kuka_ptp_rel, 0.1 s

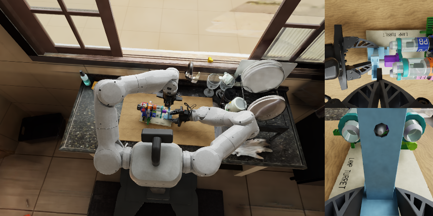R joints 6 -39 -54 -98 70 -26 26, 374 -58 39, 10 90 -43, 99 -12 -1, 36. L joints -41 -85 32 -87 -32 -33 -67, 377 -44 212, 0 0 -100, 13 99 0, 6. Camera -178 -25 1209, 47 2 -88, 6 -100 1

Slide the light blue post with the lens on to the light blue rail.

R: PTP_REL {A1 -0.10, A2 -0.32, A3 0.15, A4 -0.06, A5 0.08, A6 0.14, A7 -0.31}
R: GRIP(0.0)
L: GRIP(0.0)
